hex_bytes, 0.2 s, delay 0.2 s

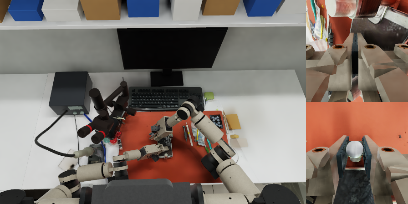R 8 1142 377, -43 90 -3, -6 0 100, 16. L 80 1153 309, 69 65 30, -60 76 -26, 0. Camera 1190, 1 89 46, 100 -1 0

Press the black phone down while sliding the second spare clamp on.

800800800800800800FFF804814808800800800FE5
